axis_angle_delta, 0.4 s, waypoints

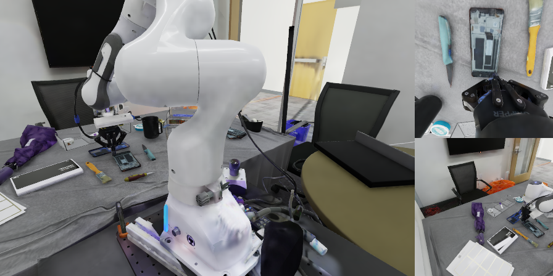R 584 19 21, -1 0 -100, 7 100 0, 3. Camera -315 224 433, 72 -58 -38, -63 -78 0

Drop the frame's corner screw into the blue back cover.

position: -0.3 0.1 1.2; rotation: 0.97 0.07 -0.23 0.3; gripper: 0.0
